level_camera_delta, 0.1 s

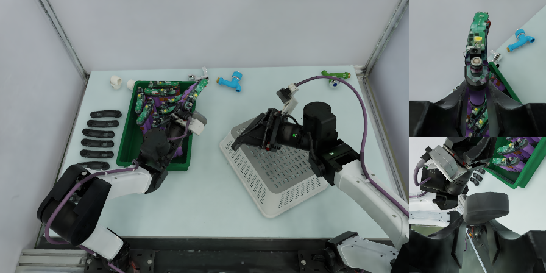R 64 689 433, -87 22 45, 42 82 40, 26. L -105 743 582, 41 -8 91, 73 64 -26, 21. Camera 963, -5 84 54, 100 6 0

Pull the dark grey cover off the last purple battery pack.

R469512509546475502474 L425531471472470476479
